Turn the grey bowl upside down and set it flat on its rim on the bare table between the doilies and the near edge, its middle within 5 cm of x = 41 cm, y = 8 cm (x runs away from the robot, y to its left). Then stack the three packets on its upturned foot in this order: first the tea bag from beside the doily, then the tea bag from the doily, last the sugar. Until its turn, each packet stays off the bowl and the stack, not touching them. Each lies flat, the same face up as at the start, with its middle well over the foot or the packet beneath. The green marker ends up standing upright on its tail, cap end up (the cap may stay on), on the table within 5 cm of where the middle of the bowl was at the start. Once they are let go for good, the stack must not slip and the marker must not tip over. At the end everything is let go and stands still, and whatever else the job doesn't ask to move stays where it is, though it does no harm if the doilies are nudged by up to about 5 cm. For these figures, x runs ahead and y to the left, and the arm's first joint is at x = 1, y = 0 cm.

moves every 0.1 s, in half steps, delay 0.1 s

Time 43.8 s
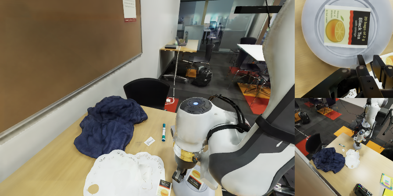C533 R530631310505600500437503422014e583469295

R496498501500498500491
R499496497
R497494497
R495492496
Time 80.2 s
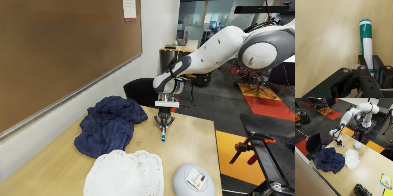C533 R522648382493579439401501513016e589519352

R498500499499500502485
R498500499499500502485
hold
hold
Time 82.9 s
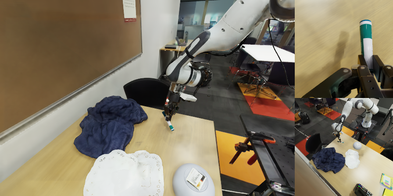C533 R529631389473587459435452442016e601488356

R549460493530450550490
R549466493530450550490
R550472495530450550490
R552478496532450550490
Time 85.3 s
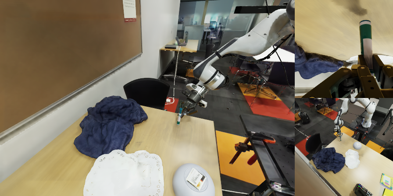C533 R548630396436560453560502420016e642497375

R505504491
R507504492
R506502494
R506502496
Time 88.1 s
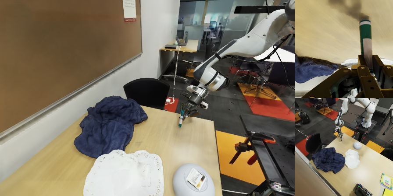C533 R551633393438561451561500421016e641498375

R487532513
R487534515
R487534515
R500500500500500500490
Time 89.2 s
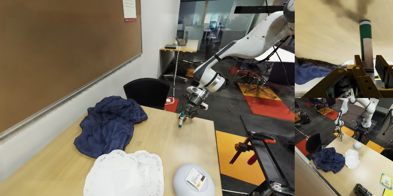C533 R551634393438561451562500421031e641499375

R500500500500500500525
R500500500500500500515
R500500500500500500507
hold
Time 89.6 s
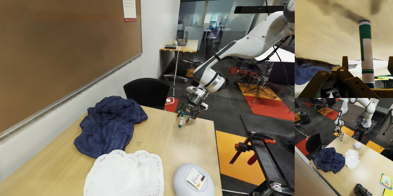C533 R551635393438562451562500421061e641499375

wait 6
R503492505
R508484509
R522462518
R534440526
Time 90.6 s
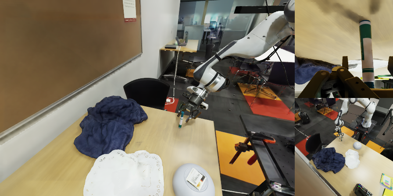C533 R551634393438562451562500421061e642498375

R544420531
R551408531
R553402530
R553402526
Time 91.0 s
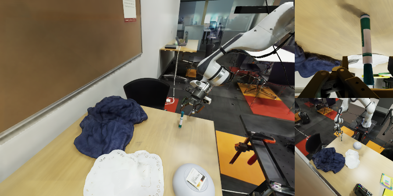C533 R557625399437562453561501421061e645492373

R538430512
R523456501
R507480492
R500492487
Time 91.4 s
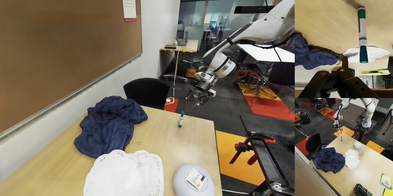C533 R563615403438562453561501421061e648484370

R497496491
R497496495
R497496501
R499498504
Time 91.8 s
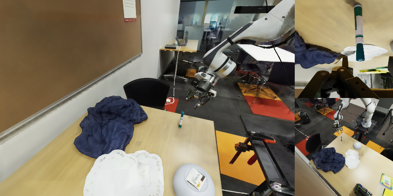C533 R563615401438561451562500421061e648484370

R498498506
R498498506
R498500506
R500500506
R501502504
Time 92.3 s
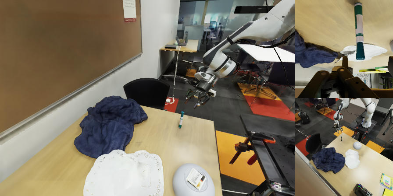C533 R562614401438561451562500422061e648483370

R501502503
hold
hold
hold
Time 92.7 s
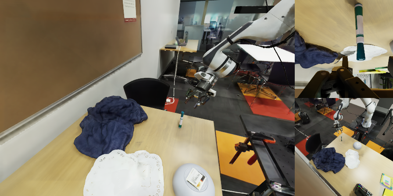C533 R563614402438562451562500422061e648483370

hold
hold
hold
hold
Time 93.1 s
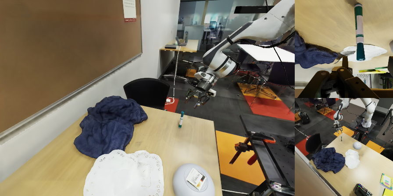C533 R563614402438562451562500422061e648483370

hold
hold
hold
hold
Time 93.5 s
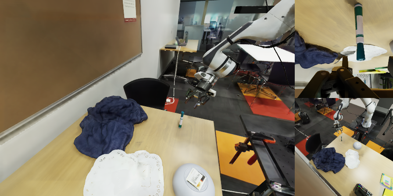C533 R563614402438562451562500422061e648483370

hold
hold
hold
hold
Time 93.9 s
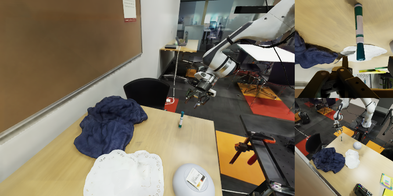C533 R563614402438562451562500422061e648483370

done
